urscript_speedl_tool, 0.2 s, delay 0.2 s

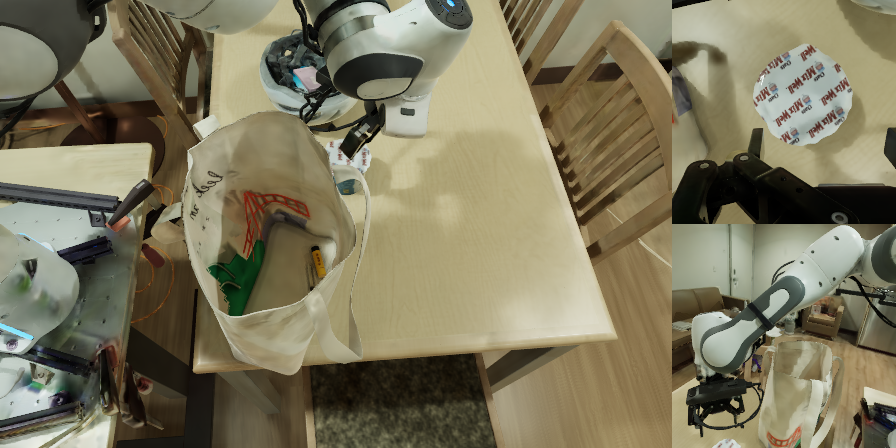R 46 701 547, -24 95 17, 66 3 75, 88. Camera 852, -1 88 47, 100 1 0

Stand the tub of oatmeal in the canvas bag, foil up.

speedl(in_tool([-0.023, -0.015, 0.014, 0.00, 0.01, -0.01]), a=5)
rq_move(0)
